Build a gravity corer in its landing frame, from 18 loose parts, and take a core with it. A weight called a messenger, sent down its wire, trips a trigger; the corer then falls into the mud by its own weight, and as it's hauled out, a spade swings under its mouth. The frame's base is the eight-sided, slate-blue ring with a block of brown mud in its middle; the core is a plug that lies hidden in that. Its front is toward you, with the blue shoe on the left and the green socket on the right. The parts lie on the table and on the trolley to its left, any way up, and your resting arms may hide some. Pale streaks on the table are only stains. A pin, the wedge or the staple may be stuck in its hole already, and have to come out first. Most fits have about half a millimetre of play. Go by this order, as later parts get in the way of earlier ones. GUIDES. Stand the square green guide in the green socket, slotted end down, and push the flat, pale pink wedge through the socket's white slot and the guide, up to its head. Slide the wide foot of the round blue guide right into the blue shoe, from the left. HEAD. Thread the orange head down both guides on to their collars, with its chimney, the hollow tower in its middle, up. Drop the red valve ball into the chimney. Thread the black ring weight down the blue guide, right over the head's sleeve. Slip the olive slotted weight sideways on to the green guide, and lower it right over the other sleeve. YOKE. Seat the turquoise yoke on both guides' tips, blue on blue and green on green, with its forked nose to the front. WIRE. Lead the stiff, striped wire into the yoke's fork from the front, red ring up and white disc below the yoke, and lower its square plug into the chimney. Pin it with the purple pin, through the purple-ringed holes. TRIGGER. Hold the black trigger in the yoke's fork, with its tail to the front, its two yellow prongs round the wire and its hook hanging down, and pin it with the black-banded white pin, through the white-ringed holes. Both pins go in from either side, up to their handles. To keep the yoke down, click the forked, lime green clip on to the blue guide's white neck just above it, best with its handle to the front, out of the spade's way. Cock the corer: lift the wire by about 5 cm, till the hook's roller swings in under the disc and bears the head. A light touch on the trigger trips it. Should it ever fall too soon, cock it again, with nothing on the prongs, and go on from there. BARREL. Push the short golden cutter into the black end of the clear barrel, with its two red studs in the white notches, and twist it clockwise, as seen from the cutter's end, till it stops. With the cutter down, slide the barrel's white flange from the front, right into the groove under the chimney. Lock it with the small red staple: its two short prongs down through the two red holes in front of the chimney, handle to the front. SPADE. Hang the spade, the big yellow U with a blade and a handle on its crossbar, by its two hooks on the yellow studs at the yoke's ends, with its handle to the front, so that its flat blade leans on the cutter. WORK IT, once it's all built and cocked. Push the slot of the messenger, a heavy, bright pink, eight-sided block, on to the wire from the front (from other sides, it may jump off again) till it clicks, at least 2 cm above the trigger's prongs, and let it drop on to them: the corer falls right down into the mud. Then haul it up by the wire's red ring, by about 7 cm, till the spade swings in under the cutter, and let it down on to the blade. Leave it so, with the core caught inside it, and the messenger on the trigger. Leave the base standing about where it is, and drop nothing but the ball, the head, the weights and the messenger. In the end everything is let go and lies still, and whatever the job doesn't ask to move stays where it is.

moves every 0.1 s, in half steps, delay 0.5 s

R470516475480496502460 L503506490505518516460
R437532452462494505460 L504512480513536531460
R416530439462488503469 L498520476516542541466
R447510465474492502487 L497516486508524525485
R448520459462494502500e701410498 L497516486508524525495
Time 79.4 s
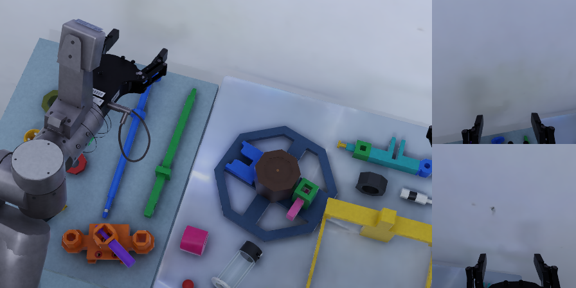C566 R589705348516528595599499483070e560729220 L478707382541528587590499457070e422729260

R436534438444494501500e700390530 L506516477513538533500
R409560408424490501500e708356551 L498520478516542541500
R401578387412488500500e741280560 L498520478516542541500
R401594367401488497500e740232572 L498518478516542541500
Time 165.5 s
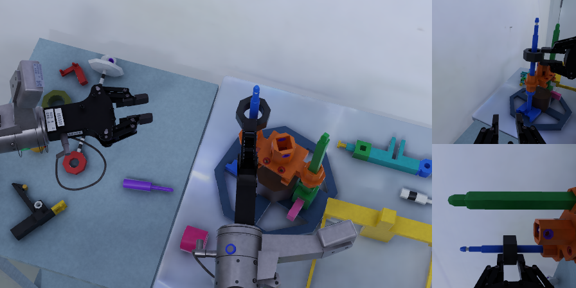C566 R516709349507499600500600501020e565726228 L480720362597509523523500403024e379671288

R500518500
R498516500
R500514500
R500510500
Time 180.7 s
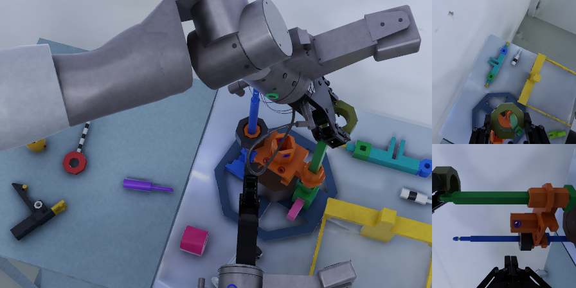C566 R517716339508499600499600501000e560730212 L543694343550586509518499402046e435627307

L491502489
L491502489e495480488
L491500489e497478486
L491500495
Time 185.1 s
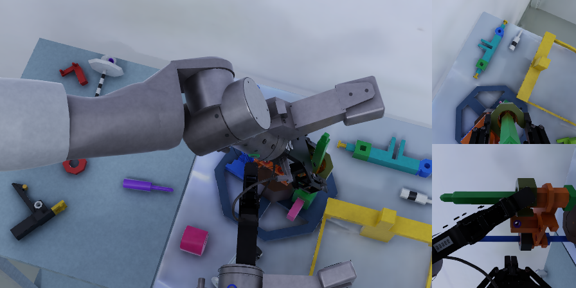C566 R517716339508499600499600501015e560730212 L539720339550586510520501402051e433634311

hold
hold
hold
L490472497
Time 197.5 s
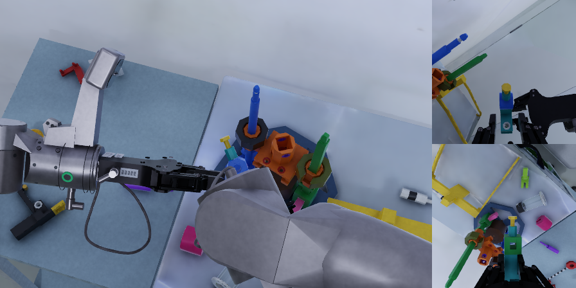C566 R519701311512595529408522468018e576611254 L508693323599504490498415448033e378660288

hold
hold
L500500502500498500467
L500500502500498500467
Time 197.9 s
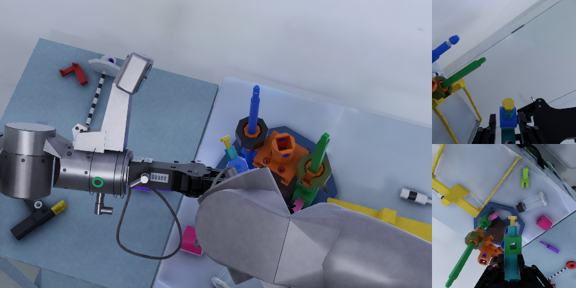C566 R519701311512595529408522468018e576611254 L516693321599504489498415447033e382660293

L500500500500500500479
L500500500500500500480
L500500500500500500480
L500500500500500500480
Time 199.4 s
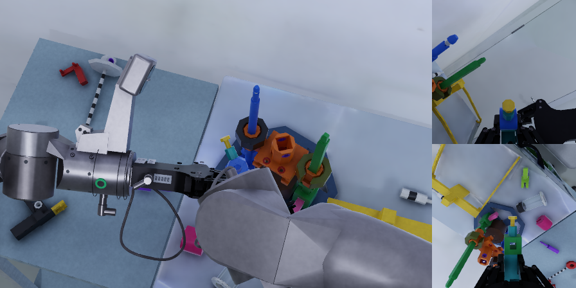C566 R519701311512595529408522468028e576611254 L516693321599504489498415447020e382660293

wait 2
R497472490
R492446483
R514454497502516518500e524476452
R539476510501532534500e563502446
R564502516500540540500 L505488528486484495490
R562516516500540542500 L511474555469468491490
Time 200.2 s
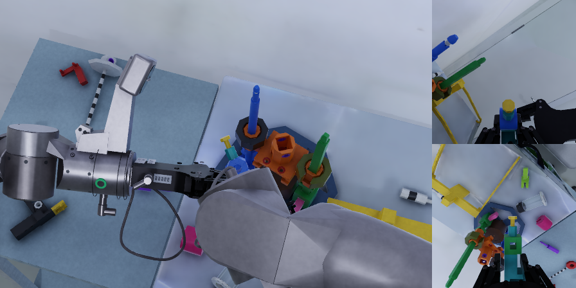C566 R519698309512595528408522468028e578610251 L516693321599504489498415447020e382660293

R564526514498540544500 L512468563465462491490
R562526514498540544500 L513468559467464491490
R562526516498540544500 L513466559467464489490e495624472
R563532512496540543500 L513454559464462485490
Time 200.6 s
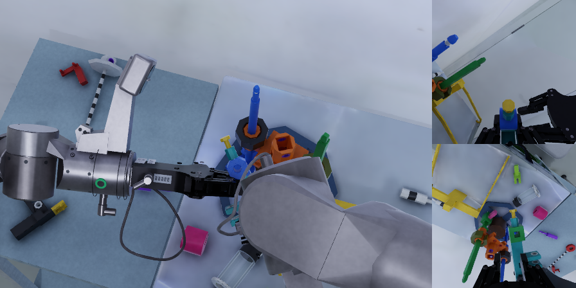C566 R526693311496596529401500488028e588612242 L517692325600502497500411454020e382661293

R565534512496540543500 L513448571458456484490e551730445
R568538514496540543500e553582441 L508440592450446481490e576720455
R566538514496542545500e543580442 L508458592456452480478e586694458
R567538512494542543500 L504480588466460479476e587658462
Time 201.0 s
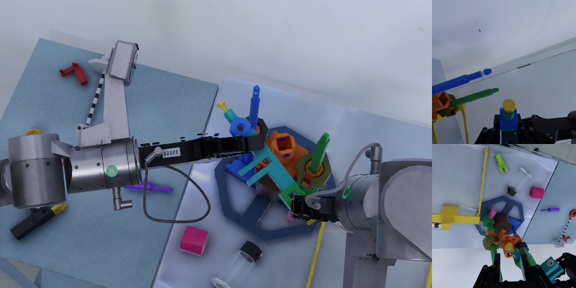C566 R536695315477591533405472512029e602623233 L519689336598501519506404473020e383668292

R569544508492538539500 L490490569478472484475e561602466
R571554504491536537500 L481486550493482491474
R556550497490524519500 L476476540504488496474
R500500500500500500500 L500500500500500500490
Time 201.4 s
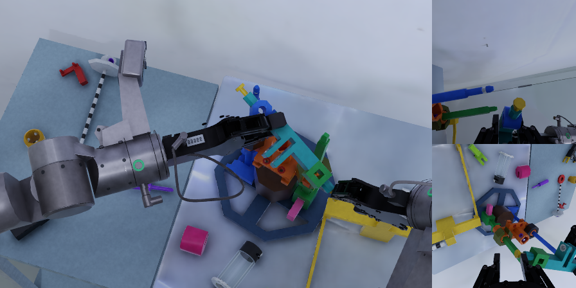C566 R548698321457578545430439537031e613637221 L527686343593503535506400493026e390693288

R500500500500500500504 L500500500
R498502500 L498498504
R500504498 L500496504
R500504498 L500494502
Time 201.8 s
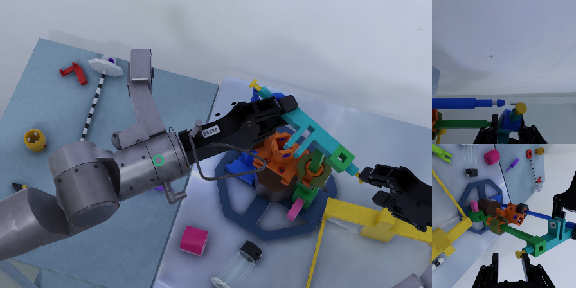C566 R552698323448568551449427545032e616644215 L529688345592503540503400502026e397706285

R500504498 L500494502
R500504498 L500494500
R500490498 L500486500
R502474496 L500480500
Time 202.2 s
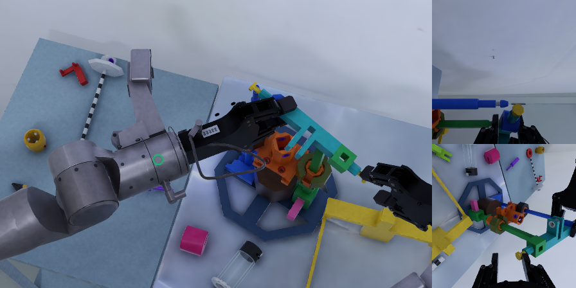C566 R553698323448568552449427545035e616644215 L528689345592504540503400502025e397706285

R500458496 L498474498e519524488
R500450496 L496474498e524534482
R500446498 L494476499500498496477
R500446500 L492480499500498498478
R500464502 L494488501500498500478e521524486
R510474495 L494492503500500500480e526530481
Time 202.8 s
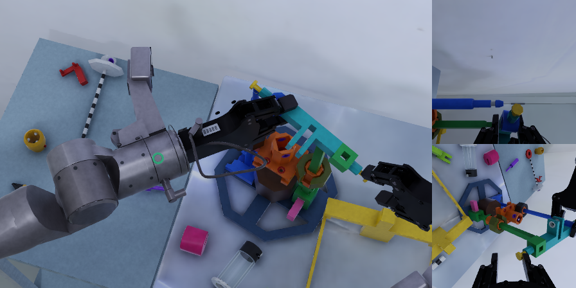C566 R552693322448569551449428546036e616643214 L528685345592504540504400501023e398707284

R517478488 L494492503498500498480
R517478490 L492492505500498498480
R515484493 L496498502e521522486
R513490493 L498500498e526526481
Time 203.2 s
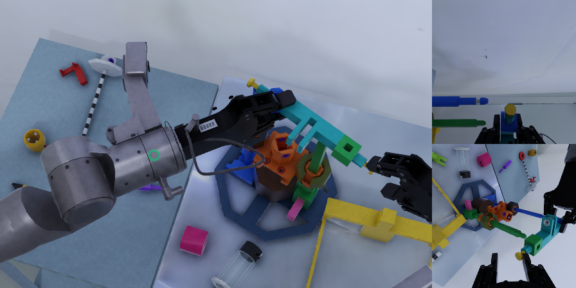C566 R552685322448569551449427546036e616642213 L527682345592504540503400501020e402711282

R513494493 L500500498
R513494493 L498500500
R513494493 Le523518488
R513494493 Le529522485
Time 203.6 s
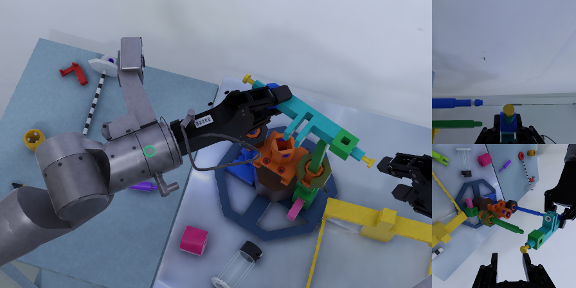C566 R555683320449569551448428546036e616642211 L526681346591503541503400500020e404714281

R510496495
R504496500
hold
hold
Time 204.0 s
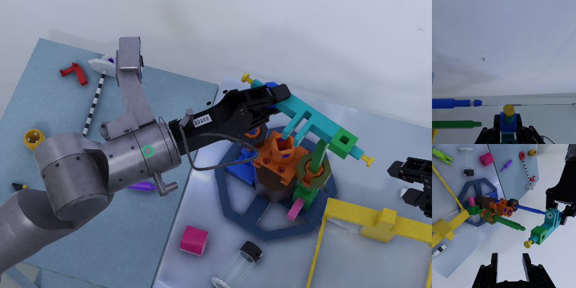C566 R558682318449569551448428546036e616644208 L526681345591503541503400501020e408717278

hold
hold
hold
hold
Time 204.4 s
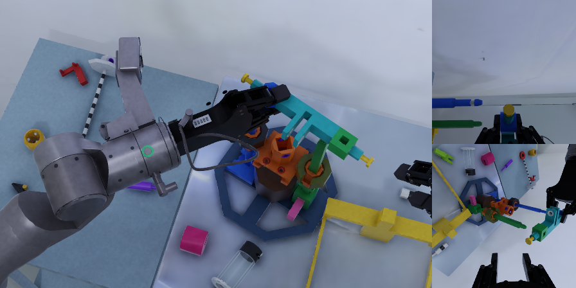C566 R559682317449569551449428546036e616645207 L526681345591502541502400501020e410719277

hold
R489488509484520503495
R478476518471542509495
R468468521467546507500
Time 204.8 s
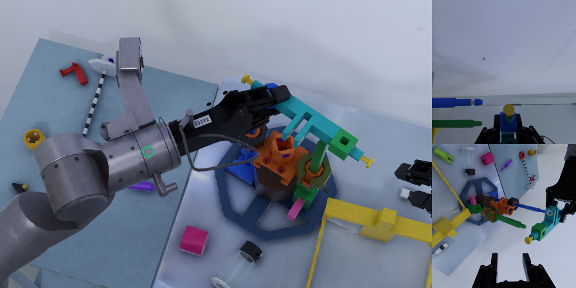C566 R559682317449569551449427546036e616644208 L526681345591503541502400501020e410719277

R466468521467546507500
R468468525467546507500
R468470525465546507500
R468476525465546507500
R468482525466548505500
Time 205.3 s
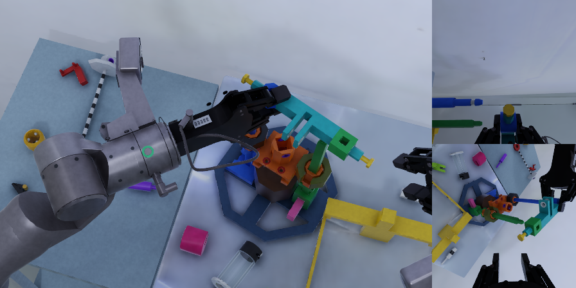C566 R556679320457575550467435569032e614637213 L526681345591503541502400501020e410719277

R468492525464548505500
R468500523465546507500e448470571
R468506525465548509500e448480571
R466508525465548509500
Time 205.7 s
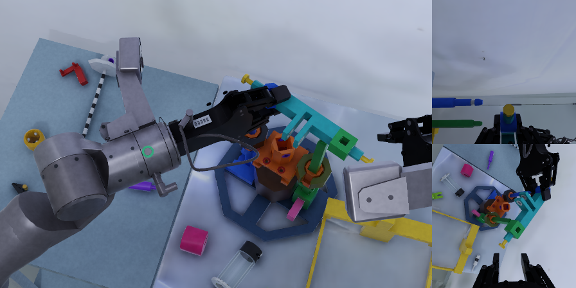C566 R549673325469586541504459591031e606624226 L526681345591503541502400501020e410719277

R468508525465548509500
R468508525465548509500
R481508516478528504500
R493506509494506501500e477490512
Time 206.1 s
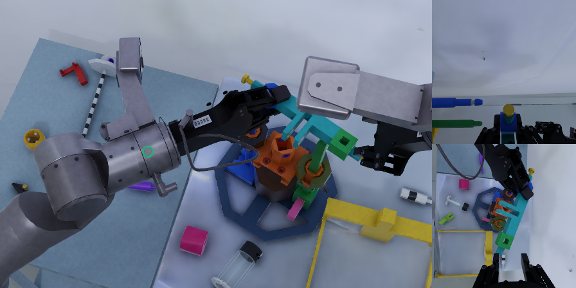C566 R544673330476593527539484591031e595617240 L526681345591503541502400501020e410719277

Re492492499
R504500502
hold
hold
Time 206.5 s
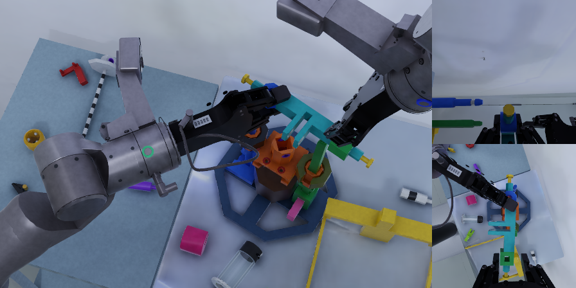C566 R538674333476596515561503579031e587615248 L526681345591503541502400501020e410719277

hold
hold
R492528503
R487556507
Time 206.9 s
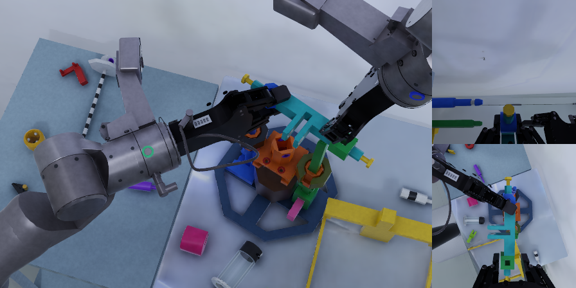C566 R539674333476596515561502579031e585614250 L526681345591503541502400501020e410719277

R486558501
R488542499496500500500e495502509
R494520499e490492501
R502508500
hold
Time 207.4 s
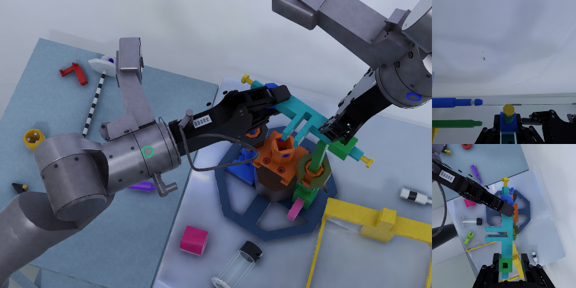C566 R538680335477596516561501579031e585615251 L526681345591503541502400501020e410719277

hold
hold
R500498500500500500468
R500500500500500500468
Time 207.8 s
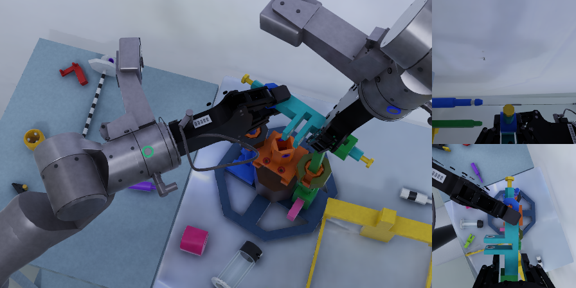C566 R536684335477596515561503579031e585617252 L526681345591503541502400501020e410719277

R500500500500500500481
R500500500500500500483
R500500500500500500483
R500500500500500500483
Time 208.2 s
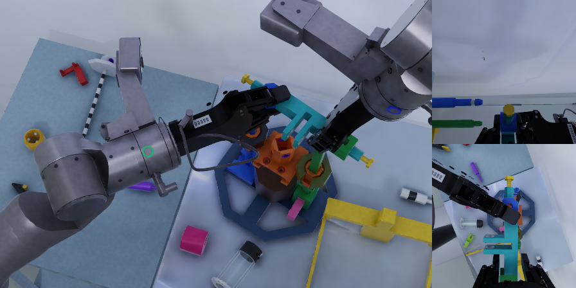C566 R537684335477596515561503579019e585616252 L526681345591503541502400501020e410719277

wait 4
L500500500500500500514
L500500500500500500512
L500500500500500500510
hold
hold
hold
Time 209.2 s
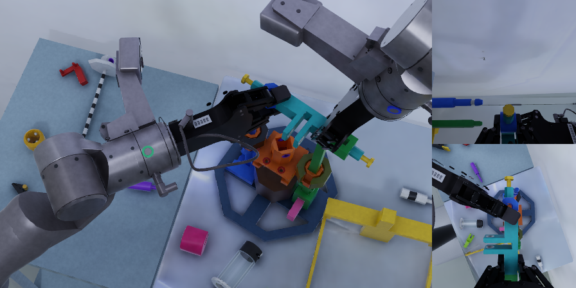C566 R537684335477596515561503579018e585616252 L526681345591503541502400501025e410719277

hold
hold
hold
L471500489
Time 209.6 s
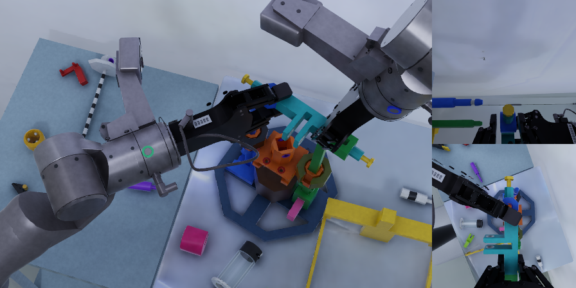C566 R537684335477596515561503579018e585616252 L525681345591502540502400501031e407718275

L442498477500500502500
L435514490520502520500
Re487484493 L442528507537504535500e461484490
R491492529502494498490e457480516 L454532520544506540500e472482503
R485484560503488494490 L462532526544506540500
R484508548502492496490 L464532527544506542500
R492542523 L466532527544506542500
R498538504 L468532525544506542500
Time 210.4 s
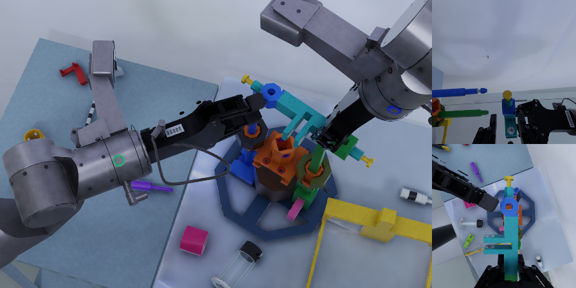C566 R536683335476596514560503580018e582616254 L514684343592510539518403484031e400715274

R498516498 L468534523544506542500
L468534523544506542500
L470534523544508542500
L470532521544508542500
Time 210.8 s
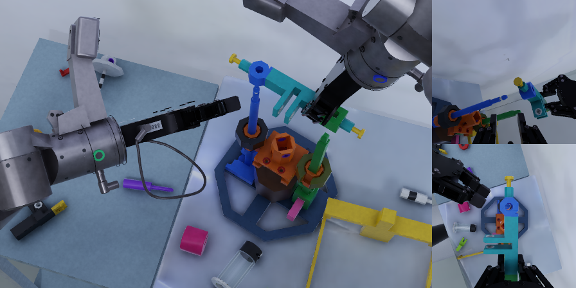C566 R534685343479597515557500582018e576615257 L507691349588524541543423454031e394710276

L468534521544508542500e474470502
L470534519544508544500e474468500
L470536519542506542500
L483520510524504524500
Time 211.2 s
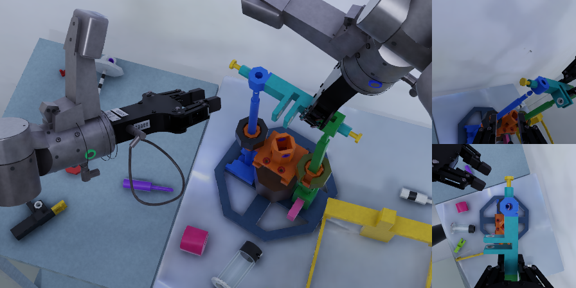C566 R534686343479597514557500582018e576616258 L500697354581535547559458431031e388703277

L496508498505502508500
hold
hold
hold
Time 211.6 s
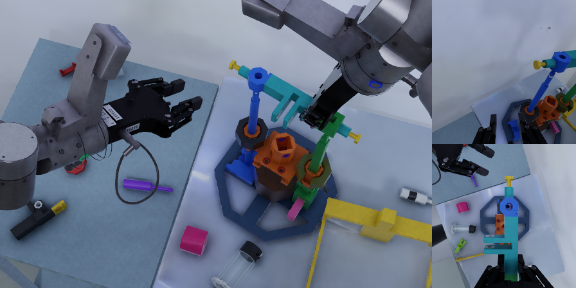C566 R534687343478597514557501582018e576616258 L494703359572542556562498422031e384698278

hold
R500504500
R500508500
R500510498
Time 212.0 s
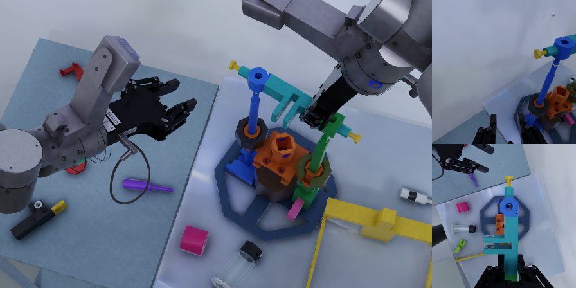C566 R534687343478597514557501582018e576616258 L494704359571542556562499422031e382696278

R498510498
R498508498
R498508498
R498508498
R498510498
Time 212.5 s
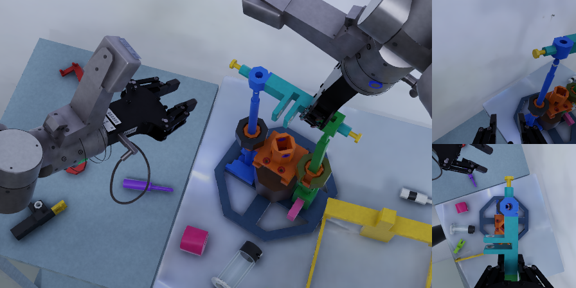C566 R534687343478597515557500582018e577616258 L494704359571542556562500422031e382696278

R498512498
R498516496
R498522496
R497526494
